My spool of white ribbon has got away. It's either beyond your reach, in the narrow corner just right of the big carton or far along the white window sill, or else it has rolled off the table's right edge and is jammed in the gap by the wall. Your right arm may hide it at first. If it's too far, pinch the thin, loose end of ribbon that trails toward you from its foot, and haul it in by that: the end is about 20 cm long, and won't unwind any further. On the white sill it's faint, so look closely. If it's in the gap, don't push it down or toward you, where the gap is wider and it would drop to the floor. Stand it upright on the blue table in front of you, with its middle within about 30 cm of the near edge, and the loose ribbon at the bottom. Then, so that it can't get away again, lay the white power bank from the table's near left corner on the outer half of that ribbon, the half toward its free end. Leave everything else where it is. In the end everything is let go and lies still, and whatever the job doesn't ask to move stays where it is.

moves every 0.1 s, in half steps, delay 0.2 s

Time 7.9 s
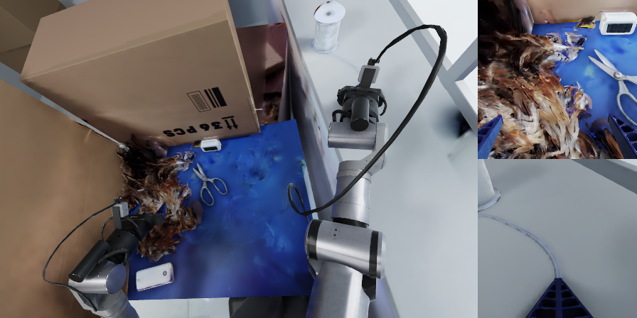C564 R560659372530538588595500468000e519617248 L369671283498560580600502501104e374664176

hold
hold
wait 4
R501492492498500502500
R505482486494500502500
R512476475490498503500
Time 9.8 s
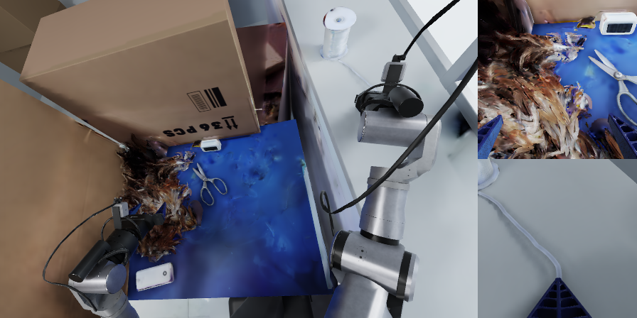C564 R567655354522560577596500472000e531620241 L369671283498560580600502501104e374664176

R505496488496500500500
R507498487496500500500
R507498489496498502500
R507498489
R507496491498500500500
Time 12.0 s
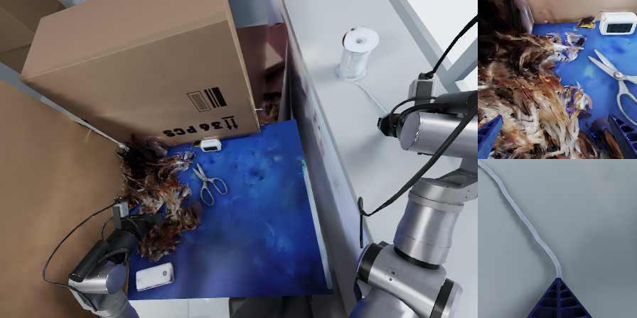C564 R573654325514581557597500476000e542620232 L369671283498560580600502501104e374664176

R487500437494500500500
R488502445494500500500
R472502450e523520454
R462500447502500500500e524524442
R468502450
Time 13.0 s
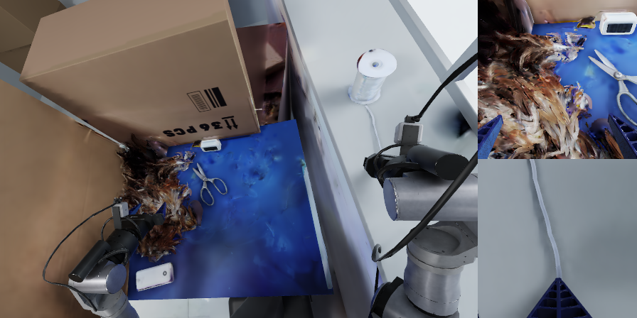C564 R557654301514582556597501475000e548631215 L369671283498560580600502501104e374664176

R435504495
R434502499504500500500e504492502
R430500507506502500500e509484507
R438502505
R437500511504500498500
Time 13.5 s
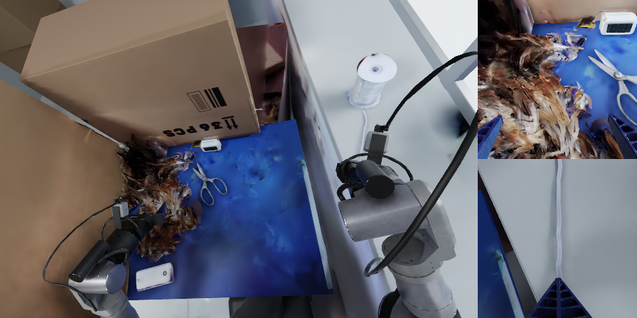C564 R541654300517579558596500471000e550630214 L369671283498560580600502501104e374664176

R431500515506502498500e494484531
R433502513e500474526
R437500515504498498500
R431500519506500500500
R435502517e481484540
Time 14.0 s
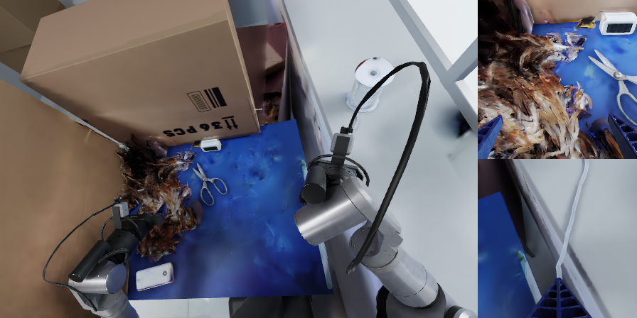C564 R526654303521577561595499469000e548626221 L369671283498560580600502501104e374664176

R437500521502500500500e483474543
R436500525504502498500
R437502521504500498500
R437502521504500498500e467484543
R438500525504502500500e467476545
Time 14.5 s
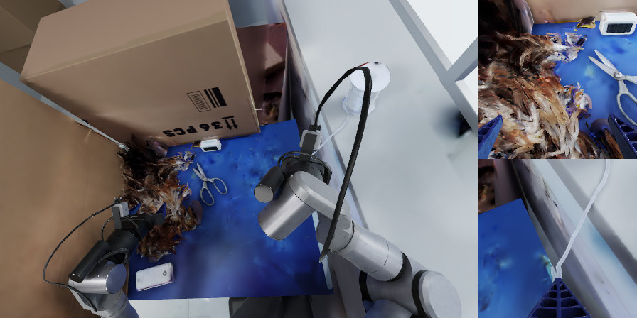C564 R511654308522574563594500467000e541624230 L369671283498560580600502501104e374664176

R444498524
R465500515502500500500
R473502512
R469502512502502500500e488472523
R469500510e490464523
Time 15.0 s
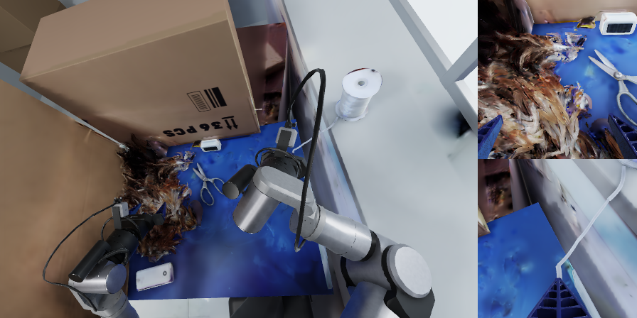C564 R500654313524572565594500466000e534622239 L369671283498560580600502501104e374664176

R479498510
R481502510
R481502508
R482500505502500500500e497474512
R484500505e499466514
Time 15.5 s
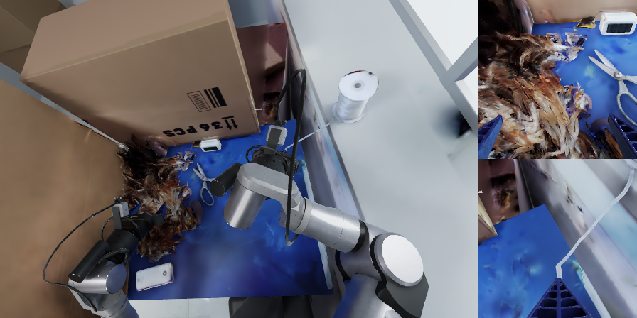C564 R494654316525571565594500465000e531617243 L369671283498560580600502501104e374664176

R489500507
R486500505
R486500503
R492500501e498480506
R496502500e502480504
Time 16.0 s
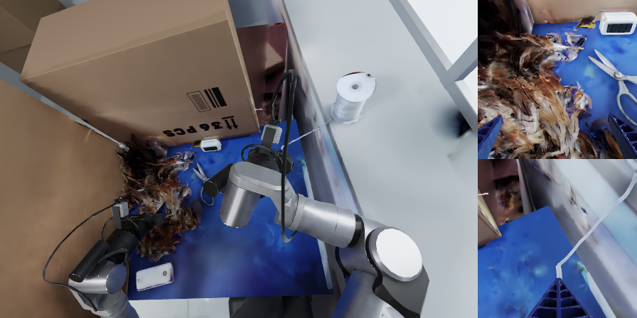C564 R491654317525571566593500464000e530613245 L369671283498560580600502501104e374664176

hold
R494500500
R496500500
hold
hold
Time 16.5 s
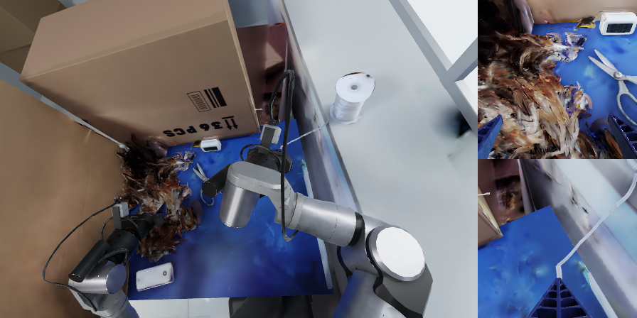C564 R491654317525571566594500465000e532611244 L369671283498560580600502501104e374664176

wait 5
R527492508502494500540
R553484516502488498540
R571480517504488498540
R543486511502492500540
R545488511502492500540
R555484516502488500540
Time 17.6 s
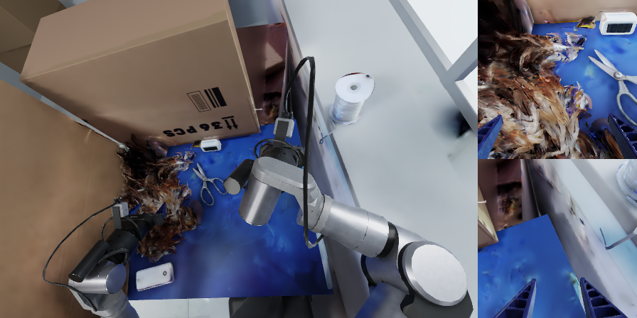C564 R501651320520569569596500473059e541607239 L369671283498560580600502501104e374664176

R573480516504490498528
R545488511502494500514
R547490510502494500500
R557484516502488500500
R576480518504488498500
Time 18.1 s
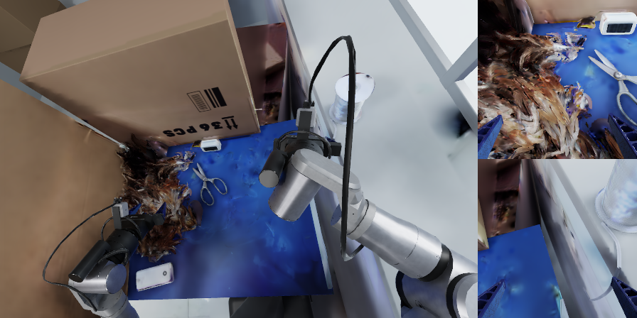C564 R512647324513568572598500482103e549602231 L369671283498560580600502501104e374664176

R549488510502494500500
R549490510502494500500
R557484516502488500500
R573480516502490498500
R549488512502494500500
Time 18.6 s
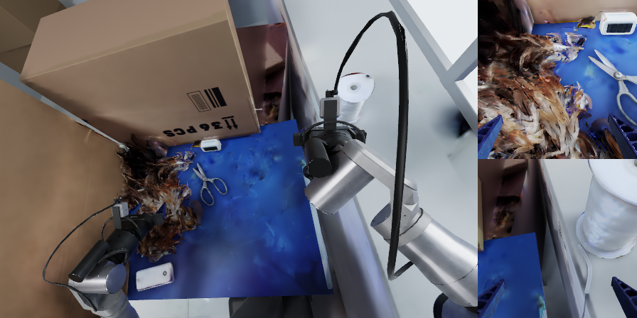C564 R525643327504567575600501494103e556595222 L369671283498560580600502501104e374664176

R541492509502496500500
R537492509502494500500
R541490509502496498500
R531494506500496498500
R525494506
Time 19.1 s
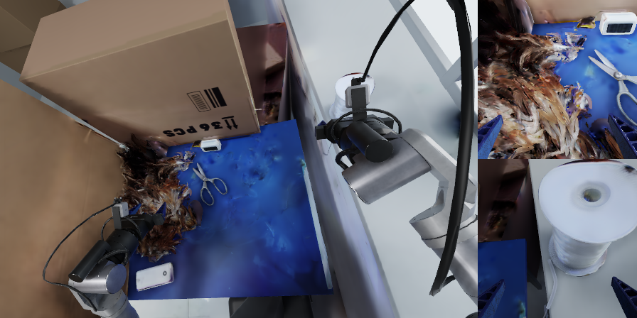C564 R537640331499565576600500502103e559590217 L369671283498560580600502501104e374664176

R520494504502498500500
R516494505
R518498503
R514498503500498500500
R512498503
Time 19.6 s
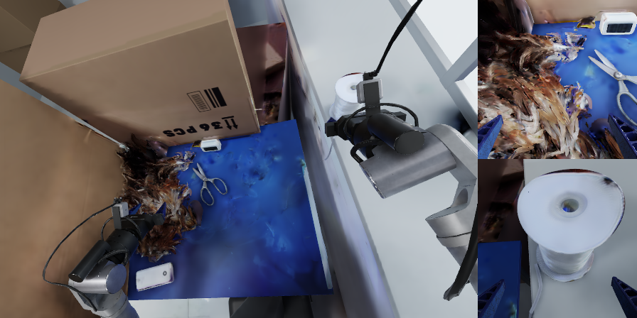C564 R542639332497565576600500504103e559589216 L369671283498560580600502501104e374664176

R514498503
R510498501
R504498500
hold
hold
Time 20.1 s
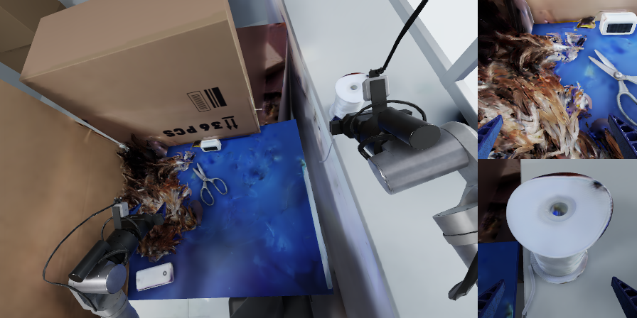C564 R544638332496564576600500505103e559589216 L369671283498560580600502501104e374664176

hold
hold
hold
hold
hold
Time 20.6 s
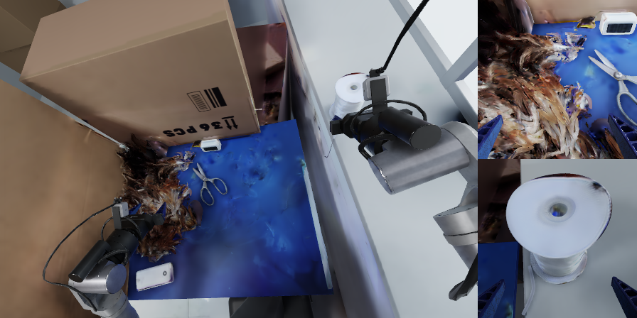C564 R544638332496564576600500505103e559589216 L369671283498560580600502501104e374664176

hold
hold
hold
hold
hold
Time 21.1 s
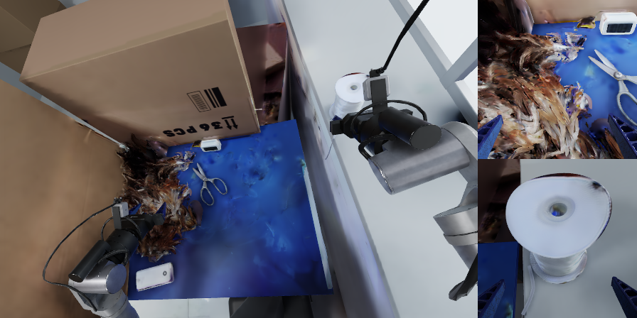C564 R544638332496564576600500505103e559589216 L369671283498560580600502501104e374664176

hold
hold
hold
hold
hold
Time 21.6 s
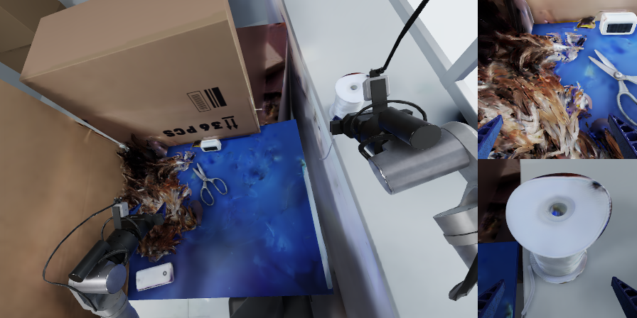C564 R544638332496564576600500505103e559589216 L369671283498560580600502501104e374664176

hold
hold
hold
hold
hold
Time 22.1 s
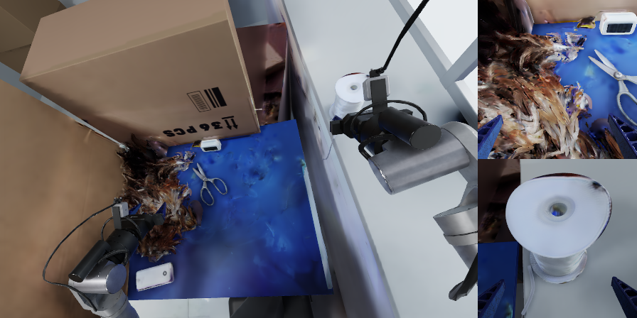C564 R544638332496564576600500505103e559589216 L369671283498560580600502501104e374664176

hold
hold
hold
hold
hold
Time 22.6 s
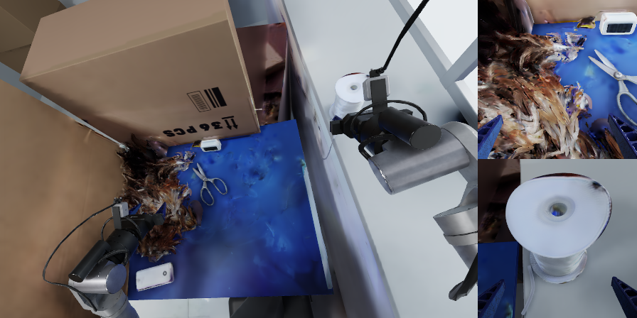C564 R544638332496564576600500505103e559589216 L369671283498560580600502501104e374664176

hold
hold
hold
hold
hold
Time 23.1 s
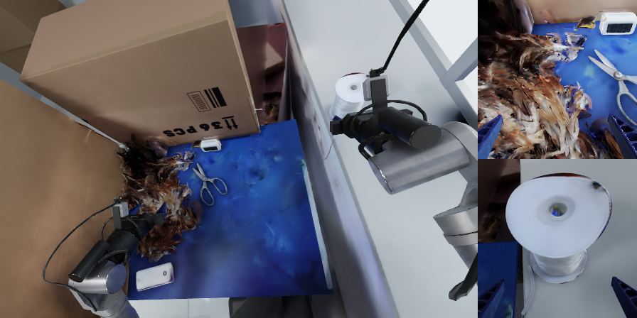C564 R544638332496564576600500505103e558591218 L369671283498560580600502501104e374664176

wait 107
R498510522498486500500
R497518542498476500500
R500512530498490502500
R500506528498490502500
R497510534498484500500
R498512532498488502500
R499504518498494502500
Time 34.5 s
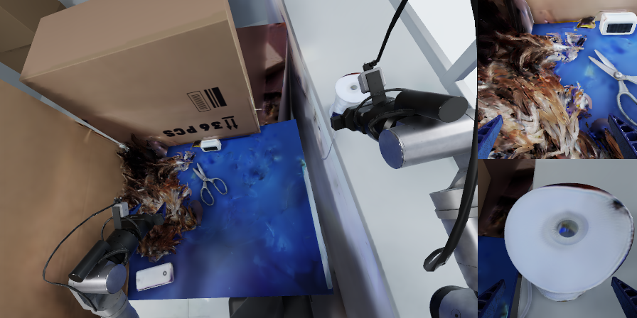C564 R543642341484566573598499522103e554597225 L369671283498560580600502501104e374664176

R499504516498494502500
R497506518500492500500
R497506516500494502500
R497504512498494500500
R497504512498494500500
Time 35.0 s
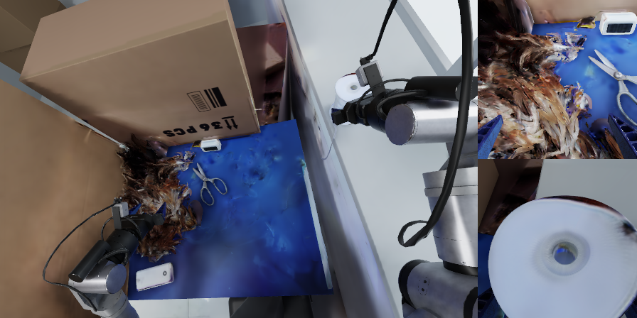C564 R543643345479567571596499529103e549599232 L369671283498560580600502501104e374664176

R497504512
R499504512498496502500
R497504510498494500500
R496502506
R498502502
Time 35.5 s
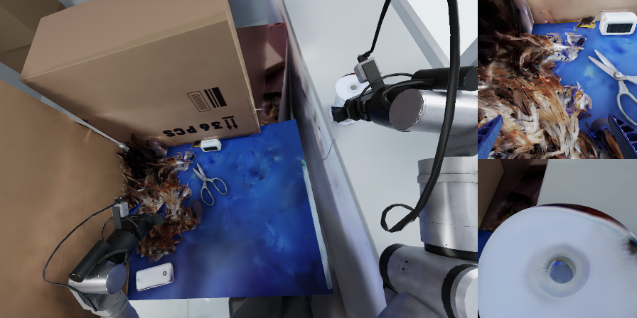C564 R543644348475568569594500534103e544600237 L369671283498560580600502501104e374664176

hold
hold
hold
hold
R498500500500498500460
R498500500500500500460
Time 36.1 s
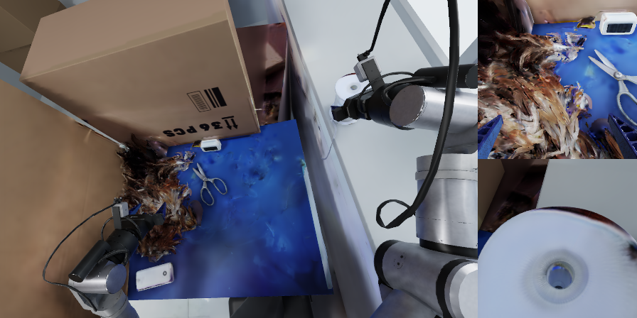C564 R543644348475568569594500534103e543599238 L369671283498560580600502501104e374664176

R500498500500500502460
R500500500502500500460
R500500502500500500460
R500500500500498500460
hold
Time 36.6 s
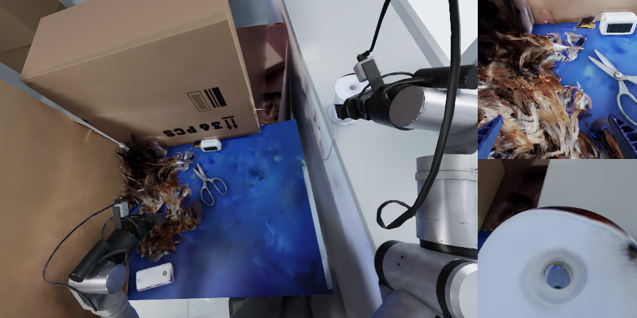C564 R542644348475568569594500535078e543599238 L369671283498560580600502501104e374664176

hold
hold
hold
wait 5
R498480500 L500500500500500500488
R496458498 L500500500500500500487
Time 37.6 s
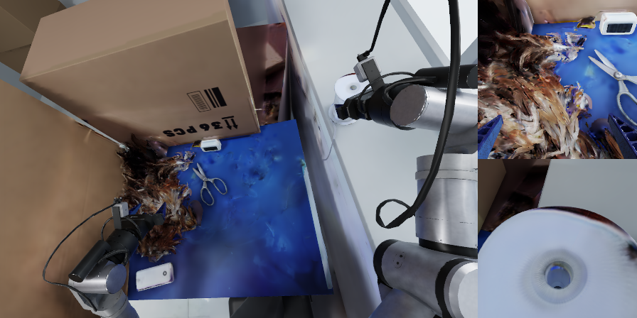C564 R543644348474568569594500535078e544599238 L369671283498560580600502501104e373663175

R475460486502504500490 L500500500500500500493e461492493
R450478470 Le449488492
R443496466500498496490
R445496468500500496490
R443494466 Le459488493
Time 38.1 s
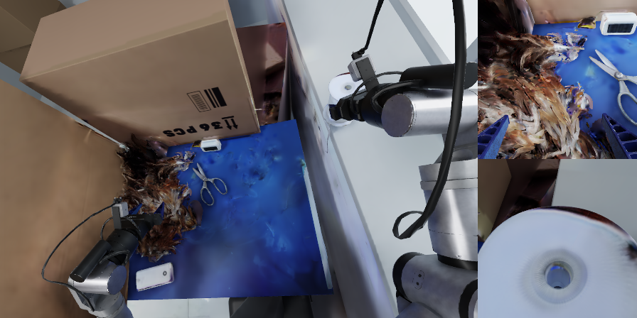C564 R535639343476568569595501532078e549598232 L369671283498560580600502501092e369662175

R437498463500500498490 Le451484494
R460500477
R460500477502500498490 L497506488497492492500
R452498470500504498490 L492512479495482486500
R433498461500500498490 L488512473495480486500e487496485
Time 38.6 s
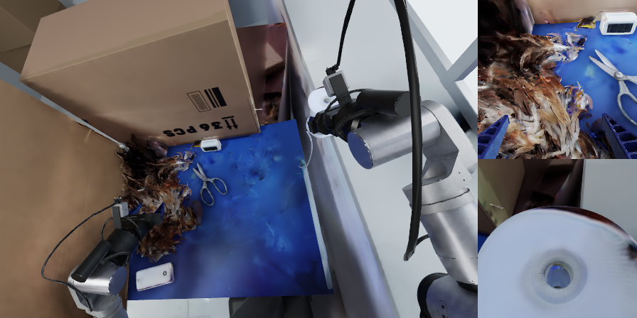C564 R523639336479569569596501529078e553596227 L369672282498561579600499503092e365661174

R460498477 L493506485497488492500e471490488
R462502477500500498490 L493508483495488492500
R452506470500504498490 L492512477495482486500
R435506461500502498490e498514502 L490512475495480486500
R460502477e498514502 L493506485495488492500e473490492
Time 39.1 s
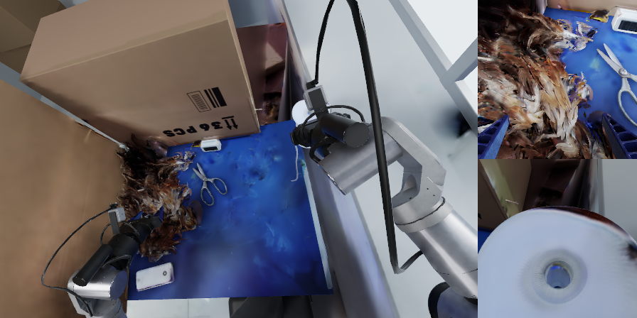C564 R510640328481570569596501526078e554595225 L367675276493565576598489519092e366661171

R458504477 L491504485497488492500e465488491
R452508472502504500490 L490510477495484488500
R435514461 L490514473493480487500
R456506477 L491506485497488492500
R458504479500500500490 L493506485497488492500e471490488
